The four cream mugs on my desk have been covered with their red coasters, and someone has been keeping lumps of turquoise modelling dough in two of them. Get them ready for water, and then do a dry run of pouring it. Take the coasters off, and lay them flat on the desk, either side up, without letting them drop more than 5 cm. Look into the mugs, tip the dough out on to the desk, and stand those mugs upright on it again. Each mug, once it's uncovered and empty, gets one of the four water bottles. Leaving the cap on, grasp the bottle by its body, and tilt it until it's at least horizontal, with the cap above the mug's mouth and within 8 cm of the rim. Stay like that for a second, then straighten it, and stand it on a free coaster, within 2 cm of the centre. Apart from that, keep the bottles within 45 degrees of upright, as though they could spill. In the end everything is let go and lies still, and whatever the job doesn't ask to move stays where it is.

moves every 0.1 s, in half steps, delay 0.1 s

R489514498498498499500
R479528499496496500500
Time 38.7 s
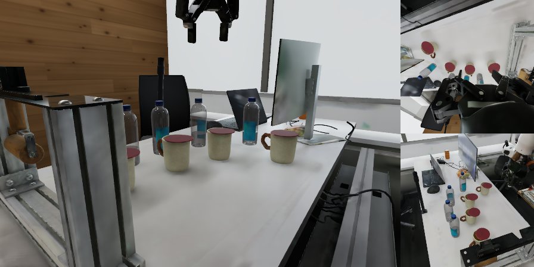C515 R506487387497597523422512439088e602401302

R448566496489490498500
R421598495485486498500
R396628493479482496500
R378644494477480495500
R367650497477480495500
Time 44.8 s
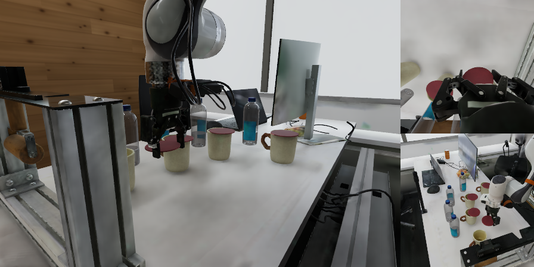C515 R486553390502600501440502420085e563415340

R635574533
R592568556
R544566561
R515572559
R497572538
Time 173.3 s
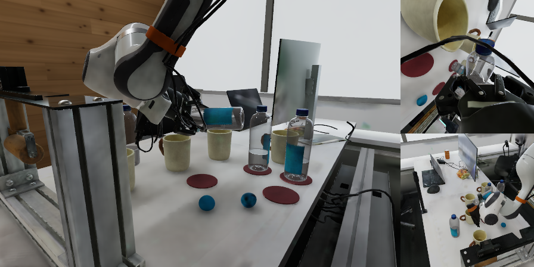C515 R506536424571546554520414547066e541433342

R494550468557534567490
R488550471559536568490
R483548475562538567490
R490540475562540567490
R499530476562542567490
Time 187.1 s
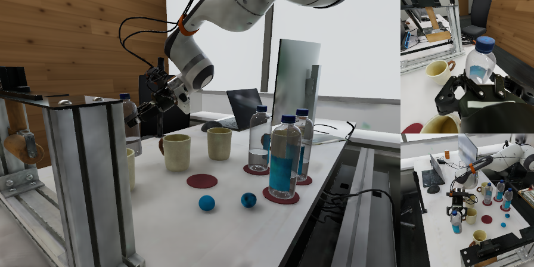C515 R442534432425550456453507588065e552452369

R578362398477482476490
R586404386479482477490
R590440379481480478490
R591500378486480482490
R588544378491478485490
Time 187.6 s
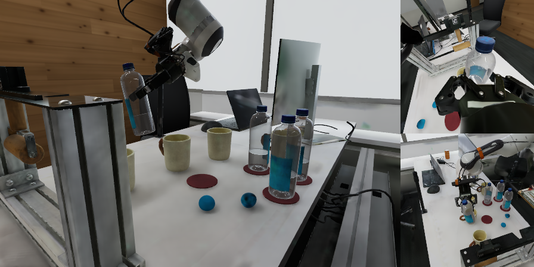C515 R456518414439555443445523580065e557434361

R582582384492478486490
R575600389494478487490
R562608397491478480490
R550610406488478474490
R529600417480480461490
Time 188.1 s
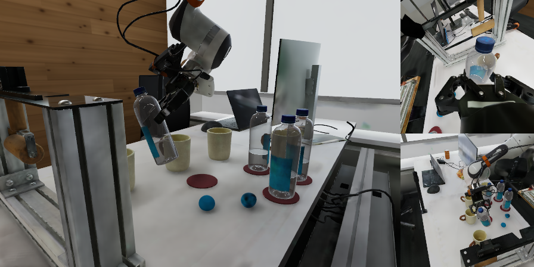C515 R471537393456559432439536571065e557431358

R510592428471484449490
R494562442463494439490
R484536457460502432490
R478500474460512428490
R476474485461518426490
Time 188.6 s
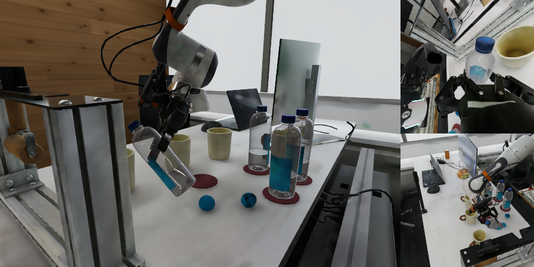C515 R474549379480556420459570559065e550438359

R474456493464522425490
R473446495466524427490
R471444494469524426490
R469444492469524426490
R467450493472522432490
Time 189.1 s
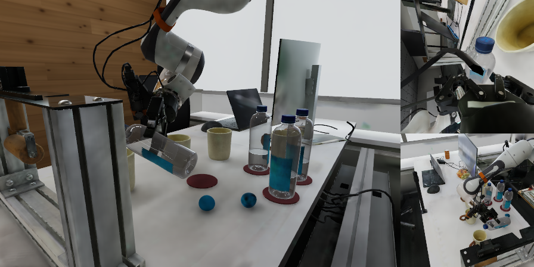C515 R472539375490547412509588546065e546446361

R463456495473520441490
R465466499477516457490
R468474501480512471490
R475482503485506486490
R478486505489504495490
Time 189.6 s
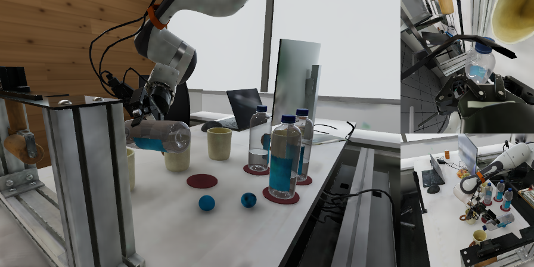C515 R470535374495542409540584536065e544450362

R481488504490502501490
R481488504491500504490
R481486504490500505490
R481488504490500505490
R482490505492500505490
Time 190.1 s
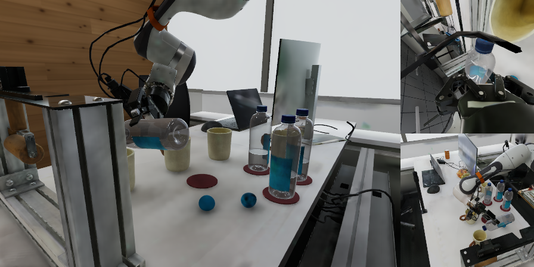C515 R469534373495539408542584533065e544452362

R485492509497500505490
R487492509
R492488509
R496490507
R500492504
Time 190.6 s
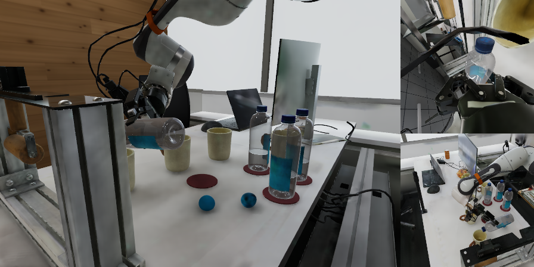C515 R467533374494538408540586532065e543455363

R502496501
hold
R502500497
R503500495
R503500495
R503500495
R503500495
R503500495
hold
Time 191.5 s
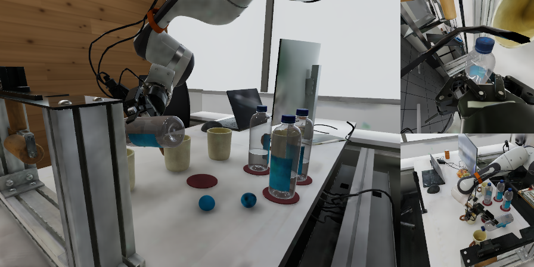C515 R467533375494537407540586532065e543455364

hold
hold
hold
hold
hold
hold
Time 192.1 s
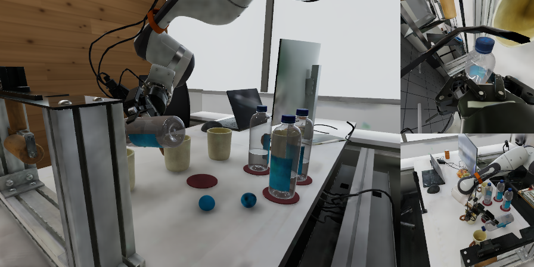C515 R467533374494537407540586532065e544455364

hold
R499504502
R497504501
R499504502
hold
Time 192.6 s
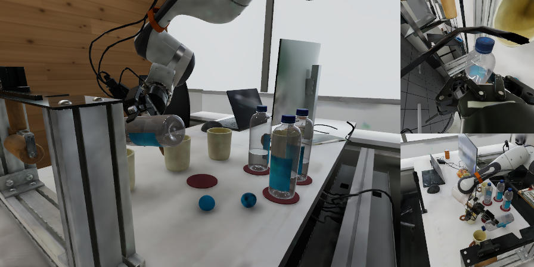C515 R467533374494537407540586532065e544454363

hold
hold
R505508503503496511490
R508516505506492520490
R514530511511482542490
R523540517517474560490
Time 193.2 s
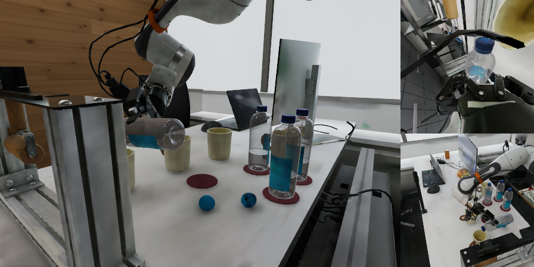C515 R467535375493539408532588535065e544454364

R522548518518468573490
R520548520520464581490
R512548519520462584490
R506546520520460584490
R508534524520462584490
